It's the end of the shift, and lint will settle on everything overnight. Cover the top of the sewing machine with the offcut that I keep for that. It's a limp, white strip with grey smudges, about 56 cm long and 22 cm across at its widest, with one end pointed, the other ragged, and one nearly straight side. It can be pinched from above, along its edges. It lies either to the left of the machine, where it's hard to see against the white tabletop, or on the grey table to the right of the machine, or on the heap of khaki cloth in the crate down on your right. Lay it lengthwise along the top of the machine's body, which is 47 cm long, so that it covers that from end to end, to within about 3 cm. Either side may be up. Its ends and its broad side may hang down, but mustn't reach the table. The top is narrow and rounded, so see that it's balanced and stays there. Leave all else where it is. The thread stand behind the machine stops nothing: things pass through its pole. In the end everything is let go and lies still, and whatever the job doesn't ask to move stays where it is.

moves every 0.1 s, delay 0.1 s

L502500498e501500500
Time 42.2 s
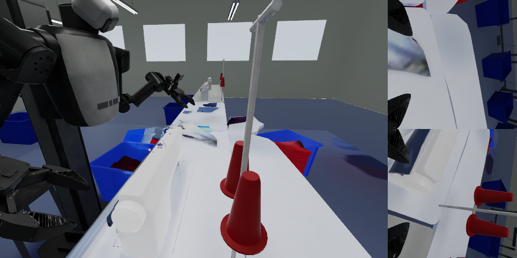C521 R453566313579556525532498405093e346551355 L499571526572557461454497411093e388560511

L507501491499503500500e505501500
L514502481499506499500e511501501
L521503472499509499500e517501501
L526504461499511499500e523501501
L530504453499514499500e528501501
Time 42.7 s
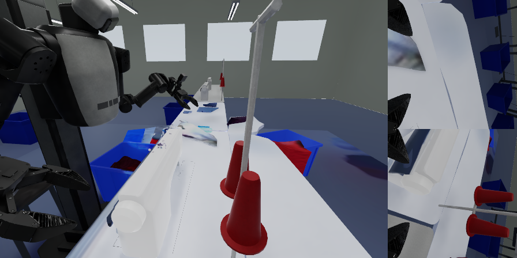C521 R453566313579556525532498405093e346551355 L505572518569556454446497416093e393561512

L532505445499516499500e532499501
L532505439500518500500e536497502
L531505434502519500500e538495501
L528506432504521500500e540493501
L524509431506521500500e541491501
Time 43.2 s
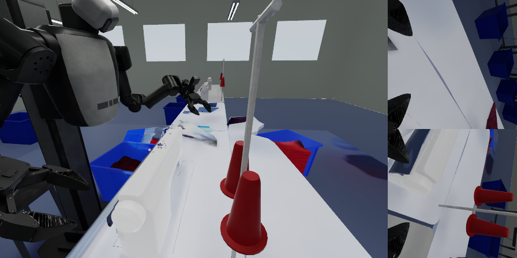C521 R453566313579556525532498405093e346551355 L521575490553556436424498435093e409559512

L519512434508522500500e540488501
L514516439510522500500e540485501
L510520448512521501500e540483502
L506525458515520501500e538480502
L504528470517518501500e536478503
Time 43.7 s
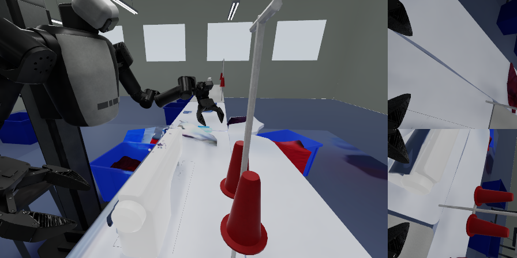C521 R453566313579556525532498405093e346551355 L529582460527567431405505468093e429553513

L503531482518517502500e534476503
L503533497519515502500e532475503
L504533511520513502500e528474504
L505532524521511501500e525474505
L507529535521510501500e522474505
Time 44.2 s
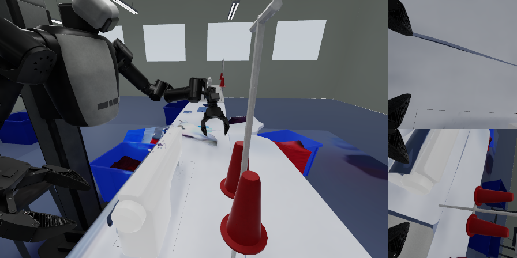C521 R453566313579556525532498405093e346551355 L531598457508587451400507497093e444541515

L508525545520508502500e520475505
L509521551520505502500e517476506
L509516555519504501500e513478507
L508511555517503501500e510480507
L508506553515501501500e508482506
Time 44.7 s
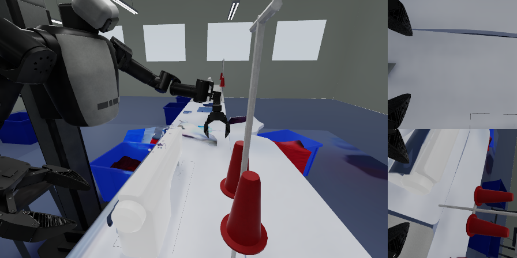C521 R453566313579556525532498405093e346551355 L534609479501598481401503510093e453530518

L507503547513501500500e506485506
L505501539510501500500e504488505
L503500531507500501500e503491504
L502499519504500500500e502494502
L501499508e501498501
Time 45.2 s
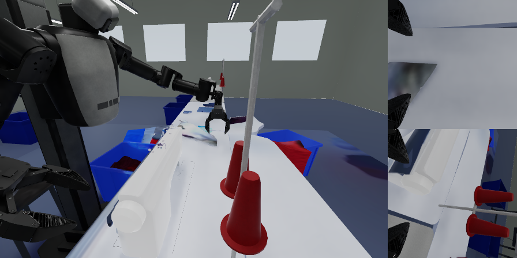C521 R453566313579556525532498405093e346551355 L536610499500600499401500512093e455523520

L500500502
hold
hold
hold
L500506500500500500488
L499512500500500500488
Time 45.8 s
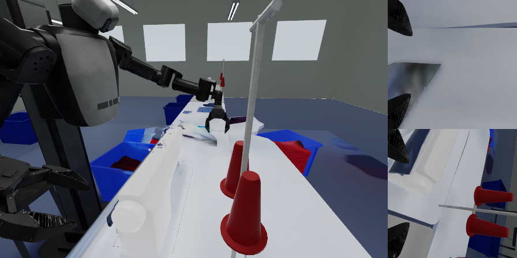C521 R453566313579556525532498405093e346551355 L537610500500600500401500512092e455523520

L498515500500500501478
L498515500501500501484
L498515500501500500478
L497516500500500500485
L497516501500500501478
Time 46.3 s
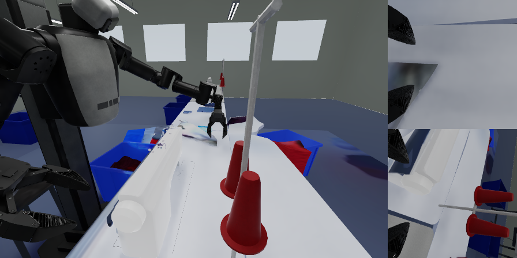C521 R453566313579556525532498405093e346551355 L537616500501600500401501512065e456525517

L497515500500500501484
L498514499500500500480
L498514500500500500486
L498513500500500501491
L498510500
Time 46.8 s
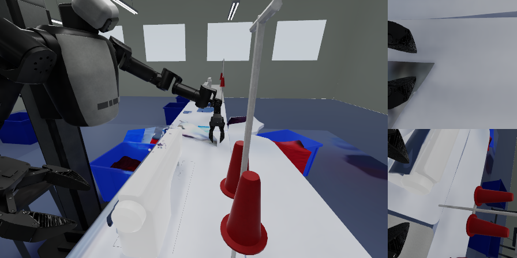C521 R453566313579556525532498405093e346551355 L536623500500600499401500512039e456527515

L499508500
L499509500
L499506500501500500485
L499504500501500499485
L500504500501501499475
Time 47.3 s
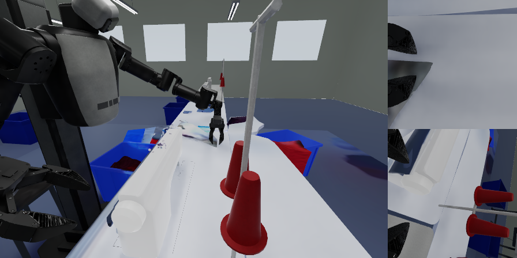C521 R453566313579556525532498405093e346551355 L536625500499600499401499512033e457528513

L501504500500501499480
L501504500500501499475
L500504500500500499482e499502501
L497504501501500500491
L497503501500500500492
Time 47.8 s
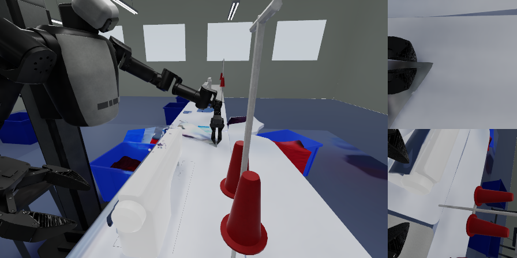C521 R453566313579556525532498405093e346551355 L536624499500600500401500512009e457528513

L497503501500500501492
L497503501500500501492
L497503501
L497503501
L497499501
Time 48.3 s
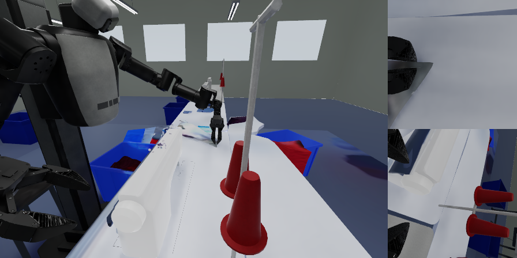C521 R453566313579556525532498405093e346551355 L536624500500600499401500512009e456528514

L497494501
L498490501
L500488500
L502486500
L503485500
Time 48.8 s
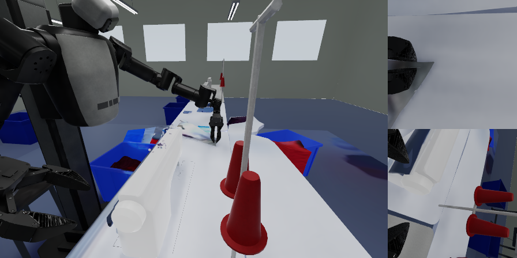C521 R453566313579556525532498405093e346551355 L534621500499600500401499512009e456527516

L504489500
L504494500
L503497500
L503497500
L503497500
L503497500
L502497500
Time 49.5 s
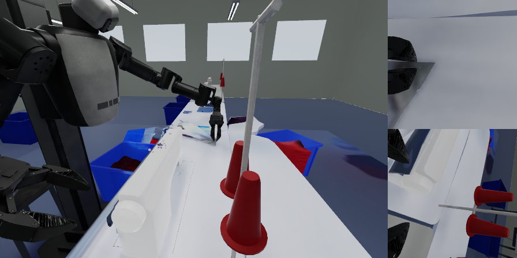C521 R453566313579556525532498405093e346551355 L535619500499600500401499512009e455526518

L501498500
hold
hold
hold
L501498498e500499501
L501492494496500500492e499497504
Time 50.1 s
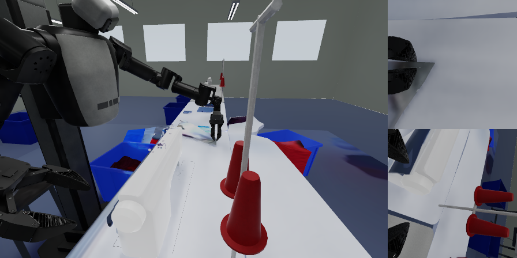C521 R453566313579556525532498405093e346551355 L535618500500600500401500512009e455526518

L502483488492500500492e498495509
L503472484488500499492e497491514
L505460478484500499492e496488518
L505447476481501498492e495485520
L506434473479503497492e493483523
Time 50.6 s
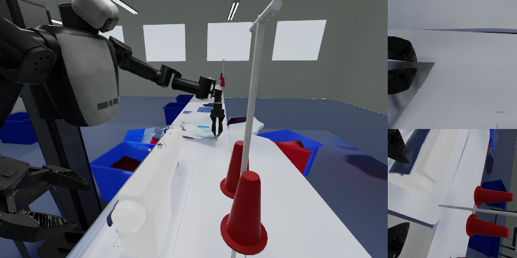C521 R453566313579556525532498405093e346551355 L536605491500598479401502512009e454522524

L503421473477505495492e491481524
L500408472475506494492e489479526
L494397476475508493492e487477527
L486388478476510490492e484476527
L476382482477511489492e481476528
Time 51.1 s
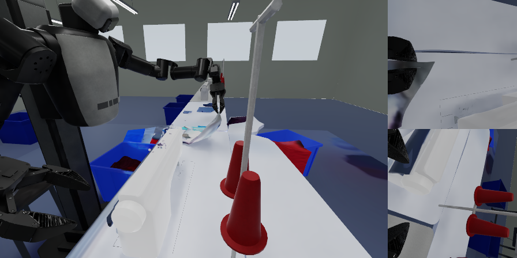C521 R453566313579556525532498405093e346551355 L534560475503579439403518519009e449512536

L465379486478514488492e479475526
L455381490480515486492e478475524
L444386494482516486492e475476523
L434394497484517486492e474477521
L429405499487517486492e474478519
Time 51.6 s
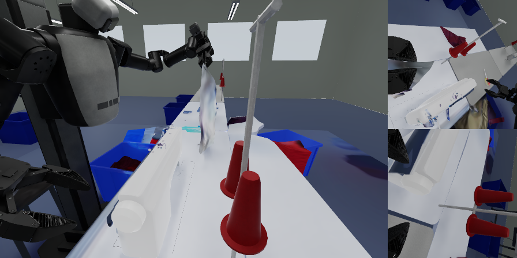C521 R453566313579556525532498405093e346551355 L511501468496550413417547531009e438500548

L426418501489517486492e474479517
L425430502491516487492e474481514
L428444503493514489492e475484512
L434455502495513490492e478486509
L443467502497511492492e482488507
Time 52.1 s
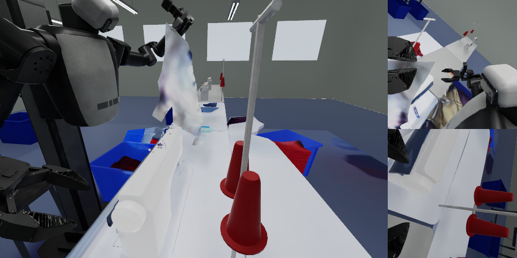C521 R453566313579556525532498405093e346551355 L474463468479536409440569541009e425490555

L454475502498509494492e485491505
L466483501499507495492e489493504
L480492500499504497492e493496502
L492498500e496499501
hold
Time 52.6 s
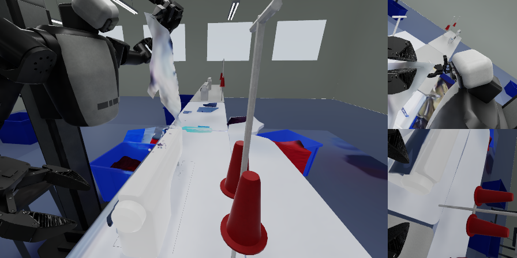C521 R453566313579556525532498405093e346551355 L456453468470535411452575546009e419487557

hold
hold
hold
hold
hold
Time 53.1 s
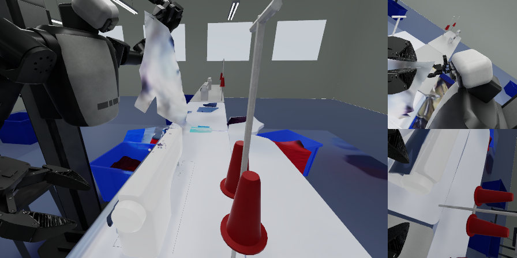C521 R453566313579556525532498405093e346551355 L456453468470535411452575546009e419487557

hold
hold
hold
hold
hold
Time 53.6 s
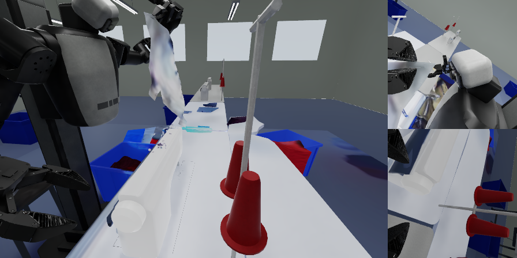C521 R453566313579556525532498405093e346551355 L456453468470535411452575545009e419487557

hold
hold
hold
hold
hold
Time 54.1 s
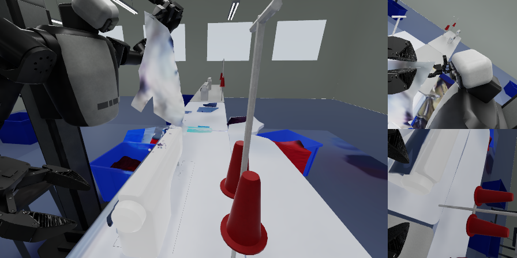C521 R453566313579556525532498405093e346551355 L456453468470535411452575545009e419487557

hold
hold
hold
hold
hold
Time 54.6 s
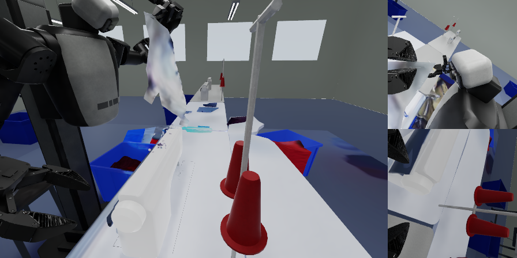C521 R453566313579556525532498405093e346551355 L456453468470535411452575545009e419487557

hold
hold
hold
hold
hold
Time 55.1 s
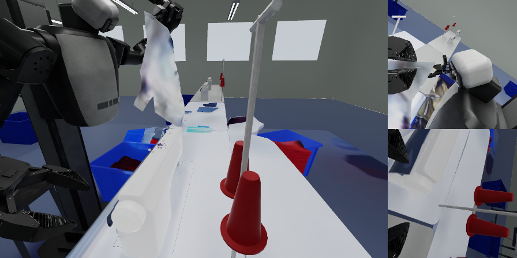C521 R453566313579556525532498405093e346551355 L456453468470535411452575545009e419487557

hold
hold
hold
hold
hold
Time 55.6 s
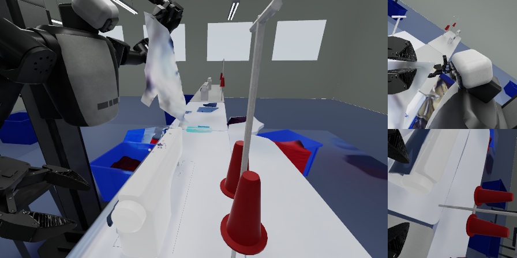C521 R453566313579556525532498405093e346551355 L456453468470535411452575545009e419487557

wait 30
L503502497e504502499
L510507487500500503492e513506496
L519514471499501507492e526510491
L524522455500501509492e539514484
L526530438502502509492e548516476
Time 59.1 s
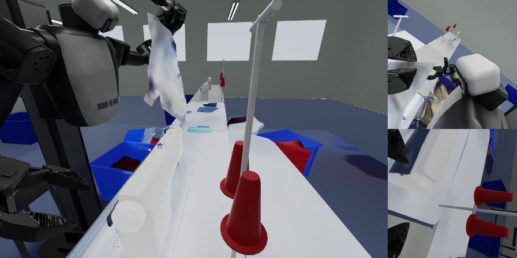C521 R453566313579556525532498405093e346551355 L462457460469532411447572544009e426489554

L522535423503503509492e555514467
L515542409506503508492e558511458
L505548399509504504492e557507449
L492552395511504500492e554501442
L481556397512504497492e547497438
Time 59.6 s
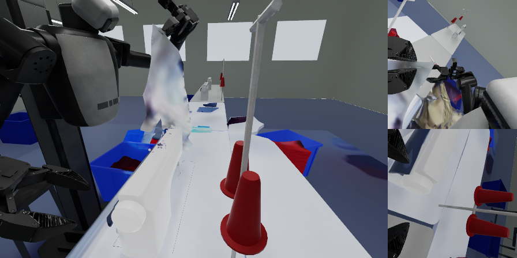C521 R453566313579556525532498405093e346551355 L473477418465537414440561551009e452495536

L472557404511504493492e539493436
L468555415511504490492e531490438
L466551430510504489492e522488443
L469542445507503489492e515489452
L476533462505503490492e509491464
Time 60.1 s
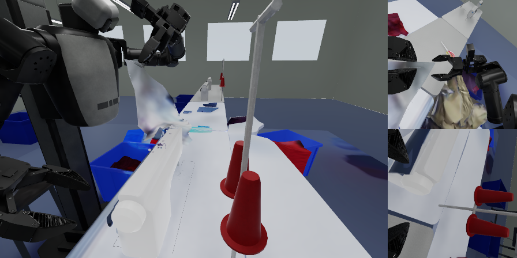C521 R453566313579556525532498405093e346551355 L462503375469556423450560563009e469491507

L484520478503502494492e505494478
L493509491502501498492e502497490
L499503498
hold
hold
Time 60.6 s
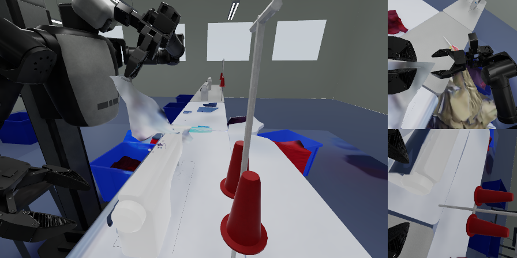C521 R453566313579556525532498405093e346551355 L457510367471561426456560567009e472490498

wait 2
L500503497500499500492e500501498
L503511487499496501492e501507493
L506523475498491503492e502514486
L506536467497488505492e502522479
L506545463497486504492e500527475
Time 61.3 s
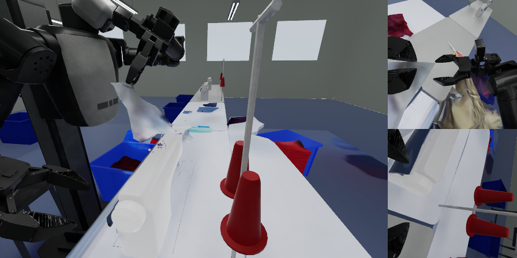C521 R453566313579556525532498405093e346551355 L460515359478558422449561560009e472493494

L505551463498485503492e498529471
L503552466498485502492e496530469
L502549470498485500492e494530470
L499545476499487498492e492528471
L496536481499489498492e491524475
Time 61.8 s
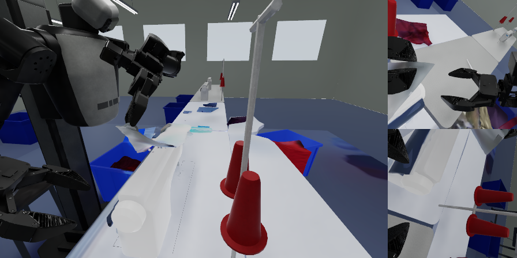C521 R453566313579556525532498405093e346551355 L465538342501553415434564539009e471506481

L496527487499492498492e492519481
L496516493500496499492e495512489
L497508498e498505496
L500502499
hold
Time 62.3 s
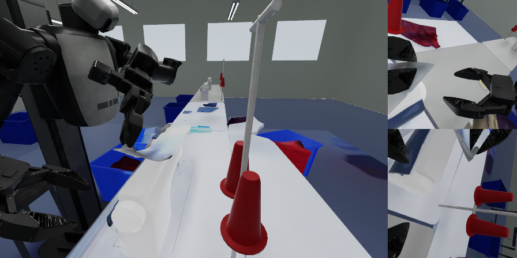C521 R453566313579556525532498405093e346551355 L464547337511552415432566532009e468513473

hold
hold
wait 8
L499504500500499499492
L499508500
L497511500500500498492
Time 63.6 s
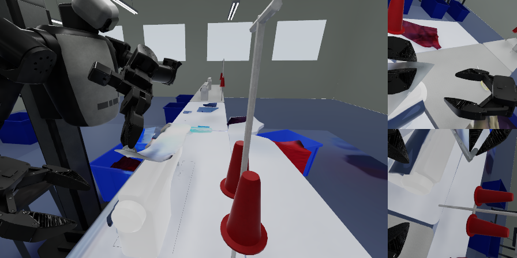C521 R453566313579556525532498405093e346551355 L465548337512552415432566531009e468513473

L498510500
L498510500
L498508499500500499492
L500507500
L499504500
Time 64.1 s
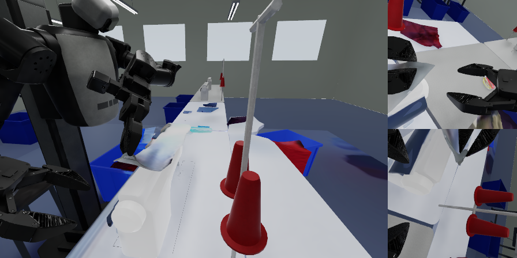C521 R453566313579556525532498405093e346551355 L464553337513552415433568531009e468515473

L500503500500500499492
L501504500
L500506500500500499492
L500505500
L500503500
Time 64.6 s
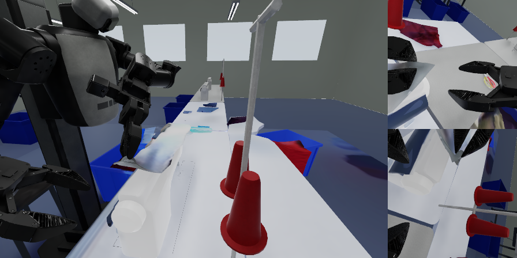C521 R453566313579556525532498405093e346551355 L463555337513551415434569531009e467516473

hold
hold
hold
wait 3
L500500500500499499514
L500500500500499499508
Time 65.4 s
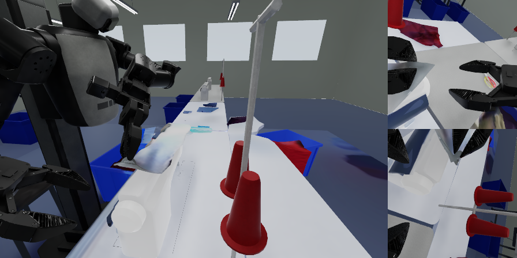C521 R453566313579556525532498405093e346551355 L464555337514551415435569531010e467517473

L498500500500500500506
hold
hold
hold
L500500500500500500516
